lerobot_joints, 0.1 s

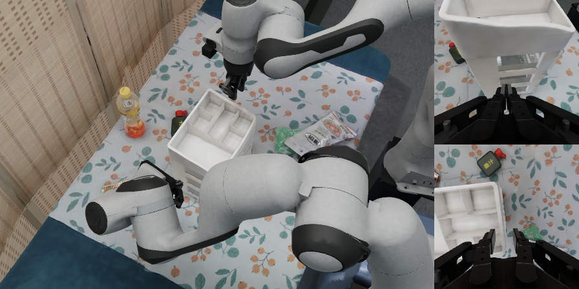R joints 15 -3 0 -121 0 119 -18, 518 -111 293, 1 0 -100, -22 -98 -1, 28. L joints -3 26 9 -106 -48 105 90, 579 152 165, -17 -68 -71, -97 25 0, 1. Camera 264 610 1327, 20 -46 -87, -92 -39 0
{"right_j1.pos": 15.0, "right_j2.pos": -2.8, "right_j3.pos": -0.3, "right_j4.pos": -120.8, "right_j5.pos": 0.2, "right_j6.pos": 118.8, "right_j7.pos": -17.5, "right_grip.pos": 32, "left_j1.pos": -2.8, "left_j2.pos": 26.4, "left_j3.pos": 9.4, "left_j4.pos": -105.8, "left_j5.pos": -47.7, "left_j6.pos": 105.2, "left_j7.pos": 89.7, "left_grip.pos": 2}

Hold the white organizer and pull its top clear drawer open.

{"right_j1.pos": 15.3, "right_j2.pos": -0.4, "right_j3.pos": -0.3, "right_j4.pos": -117.9, "right_j5.pos": 0.0, "right_j6.pos": 117.4, "right_j7.pos": -21.6, "right_grip.pos": 33, "left_j1.pos": -2.8, "left_j2.pos": 26.3, "left_j3.pos": 9.4, "left_j4.pos": -105.8, "left_j5.pos": -47.6, "left_j6.pos": 105.2, "left_j7.pos": 89.5, "left_grip.pos": 0}
